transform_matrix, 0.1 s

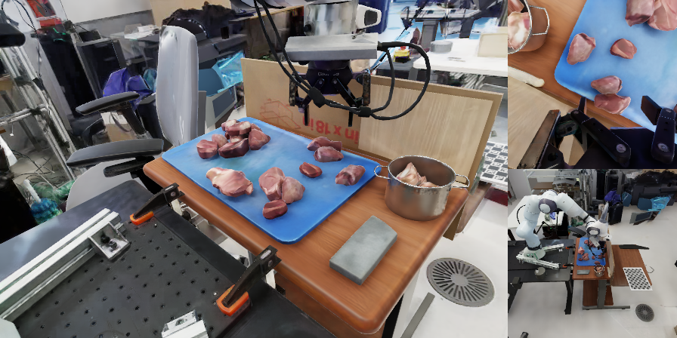R 635 -17 92, -2 -1 -100, -51 86 0, 80. Camera 169 -349 358, 52 66 -54, 73 -67 -11
matrix: -0.863 -0.505 -0.020 0.635 -0.505 0.863 -0.008 -0.017 0.022 0.003 -1.000 0.092; gripper: 0.080

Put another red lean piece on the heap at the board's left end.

matrix: -0.862 -0.508 -0.005 0.633 -0.508 0.862 0.004 -0.022 0.002 0.006 -1.000 0.060; gripper: 0.081
